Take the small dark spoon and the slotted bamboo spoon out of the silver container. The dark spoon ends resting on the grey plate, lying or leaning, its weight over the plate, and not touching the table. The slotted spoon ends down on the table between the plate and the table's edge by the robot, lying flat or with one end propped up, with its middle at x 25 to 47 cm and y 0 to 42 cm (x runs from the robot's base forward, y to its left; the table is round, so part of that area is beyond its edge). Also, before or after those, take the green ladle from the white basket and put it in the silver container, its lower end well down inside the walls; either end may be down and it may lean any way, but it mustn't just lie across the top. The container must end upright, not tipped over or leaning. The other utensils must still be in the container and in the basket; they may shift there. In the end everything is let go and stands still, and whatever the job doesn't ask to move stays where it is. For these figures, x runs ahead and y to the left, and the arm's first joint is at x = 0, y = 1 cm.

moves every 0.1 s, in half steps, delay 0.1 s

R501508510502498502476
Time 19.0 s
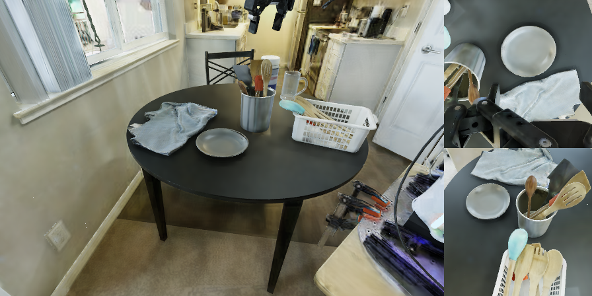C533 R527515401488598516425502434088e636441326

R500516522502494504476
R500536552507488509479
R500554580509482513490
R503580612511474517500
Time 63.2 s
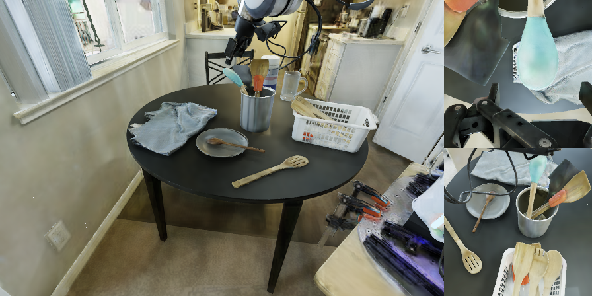C533 R513542471474590534444515418088e604454362

R524444468
R516476479
R511498485
R507510491
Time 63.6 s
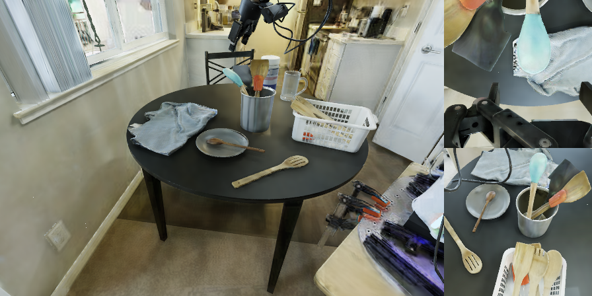C533 R515533468474590534444515418088e609451359

R504512494
R502510494
R502506496
R500504496
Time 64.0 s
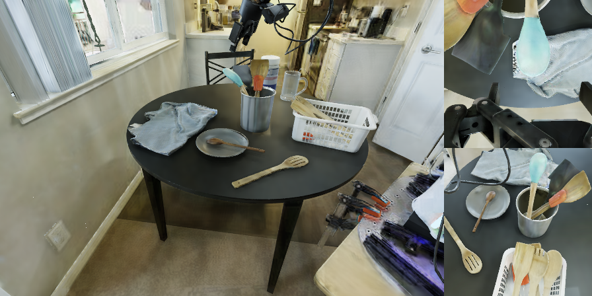C533 R516534467475591534444514418088e609450358

R500502498
hold
hold
hold
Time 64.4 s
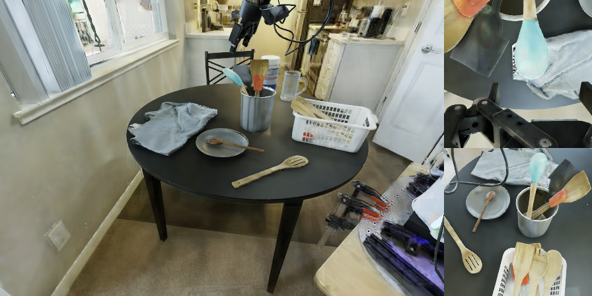C533 R516535467475591533443514419088e609450358

hold
hold
hold
hold
hold
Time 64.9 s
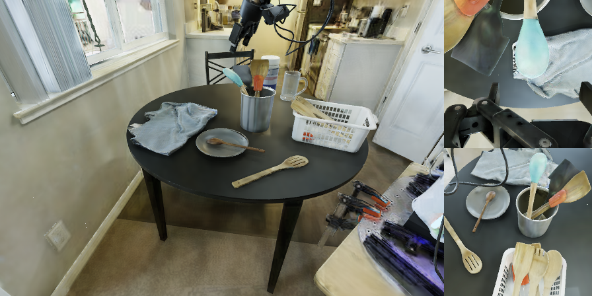C533 R516534467474591534443514419088e609450358

hold
hold
hold
hold
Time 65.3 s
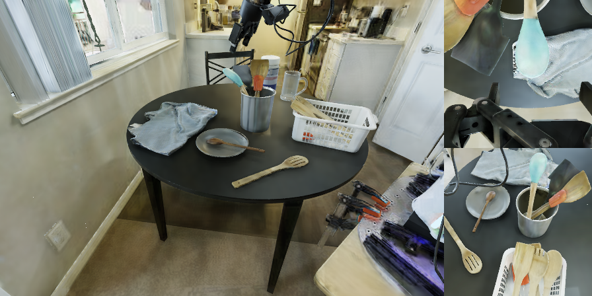C533 R516534467474590534443514419088e609450358

hold
hold
hold
hold
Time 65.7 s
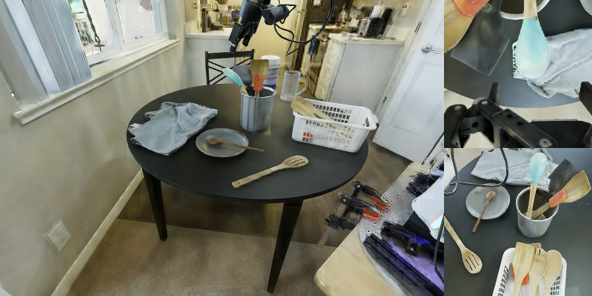C533 R516534467474590534443514419088e609450358

hold
hold
hold
hold
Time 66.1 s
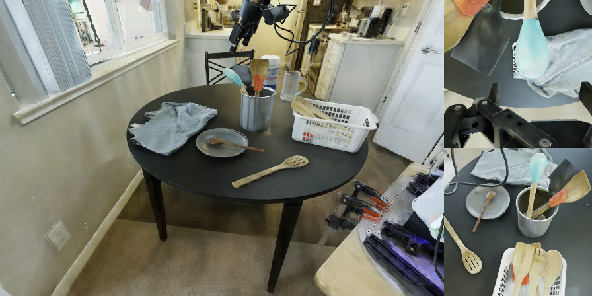C533 R516534467474590534443514419088e609450358

done
